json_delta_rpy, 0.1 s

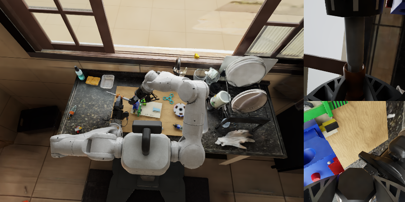R 365 132 166, -22 57 -79, -82 33 47, 40. L 394 215 160, 97 -6 22, 21 -15 -97, 24. Camera -178 -25 1209, 47 2 -88, 6 -100 1

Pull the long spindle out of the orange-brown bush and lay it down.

{"right": {"position": {"x": -3.0, "y": -7.9, "z": 0.4}, "grip": 0.00}, "left": {"grip": 0.00}}
